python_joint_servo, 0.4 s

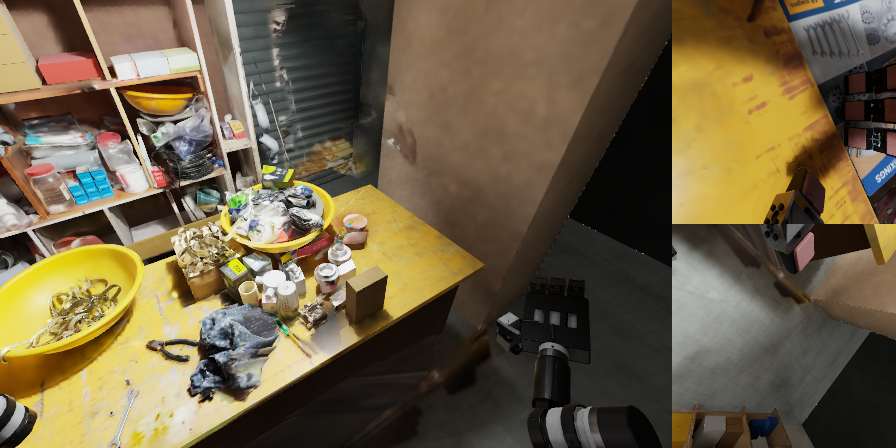R joints 97 -89 -99 -108 -61 48 32, 516 -474 145, 76 18 -62, 19 -98 -6, 117, tips -37 85 167, 69 210 227, 66 239 202, 64 257 170. L joints 75 60 94 79 50 -96 98, 349 830 12, 68 51 -53, 73 -58 37, 73, tips -25 -97 158, -8 -171 180, -15 -193 155, -14 -212 126. Torso joints 80. Base. Camera 112 -4 816, 78 -2 -62, -3 -100 0
right.servo_j([1.699, -1.547, -1.720, -1.882, -1.067, 0.834, 0.562])
right.gripper.move(0.117)
right.move_thumb(-0.037, 0.085, 0.167)
right.move_index(0.069, 0.210, 0.227)
right.move_middle(0.066, 0.239, 0.202)
right.move_ring(0.064, 0.257, 0.170)
left.servo_j([1.301, 1.042, 1.649, 1.379, 0.869, -1.680, 1.719])
left.gripper.move(0.073)
left.move_thumb(-0.025, -0.097, 0.158)
left.move_index(-0.008, -0.171, 0.180)
left.move_middle(-0.015, -0.193, 0.155)
left.move_ring(-0.014, -0.212, 0.126)
torso.move(0.080)
base.move(0.000, 0.000, 0.000)

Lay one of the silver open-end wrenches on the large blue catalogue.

right.move_index(0.068, 0.210, 0.227)
right.move_middle(0.066, 0.238, 0.202)
left.servo_j([1.300, 1.044, 1.651, 1.367, 0.871, -1.675, 1.709])
left.move_thumb(-0.024, -0.098, 0.157)
left.move_index(-0.008, -0.171, 0.179)
base.move(0.000, 0.000, 0.001)
